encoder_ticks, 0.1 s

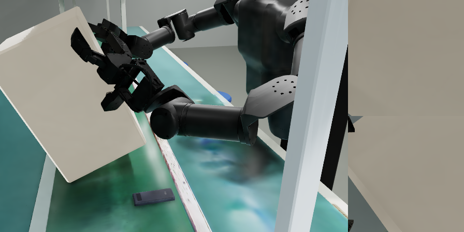R joints -56 -61 69 -89 101 41 -27, 577 -164 447, 47 73 50, -79 60 -12, 108. L joints -55 50 -67 -93 -121 43 12, 567 77 440, 40 -71 58, 76 61 21, 108. Camera 562 998 566, -22 -90 -38, -97 24 0
1415,1349,2838,1030,3192,2511,1744,108,1426,2622,1290,988,674,2532,2181,108

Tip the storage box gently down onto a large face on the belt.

1410,1387,2816,1064,3189,2480,1712,108,1408,2600,1287,1012,683,2511,2201,108
